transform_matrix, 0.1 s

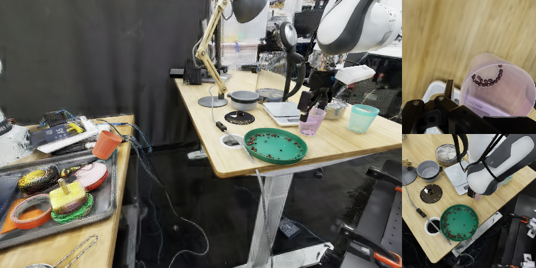R 408 -154 55, -1 0 -100, 19 98 0, 87. Camera 215 527 341, 65 -58 -49, -67 -74 -1
matrix: -0.981 0.193 -0.007 0.408 0.193 0.981 -0.001 -0.154 0.007 -0.002 -1.000 0.055; gripper: 0.087

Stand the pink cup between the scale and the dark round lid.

matrix: -0.981 0.192 -0.007 0.406 0.192 0.981 0.000 -0.152 0.007 -0.002 -1.000 0.056; gripper: 0.046
